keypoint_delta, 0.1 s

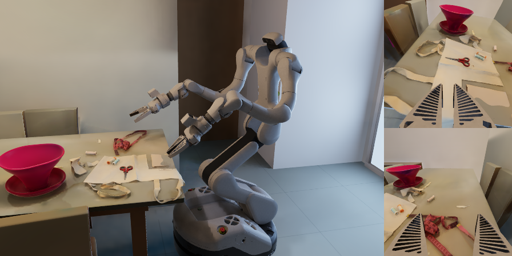R -350 666 2003, -84 42 -34, -36 3 93, 119. L -104 701 1560, -74 66 -12, -28 -14 95, 25. Base. Camera 813, 0 34 94, 100 0 0

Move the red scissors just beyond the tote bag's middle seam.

R500500500500501500500500500 L505487505505509484508497475 B500500500
